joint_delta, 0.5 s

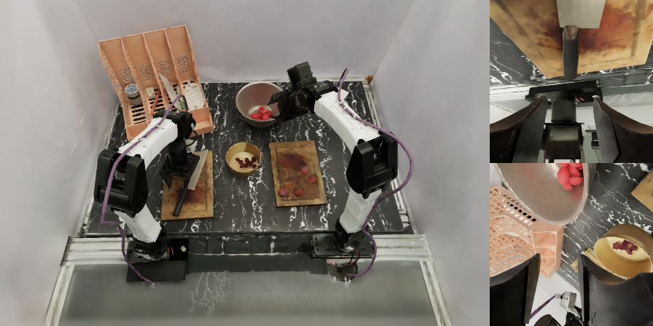R joints 21 103 93 -45 -2 89, 427 -100 204, 53 23 -82, -76 -31 -57, 41. L joints -18 96 71 -77 1 -4, 197 235 111, -20 6 -98, -24 -97 -1, 49. Camera -203 23 971, 48 -1 -88, -4 -100 -1

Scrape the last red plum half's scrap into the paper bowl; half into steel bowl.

R500500500500500500501 L500502510488501500501
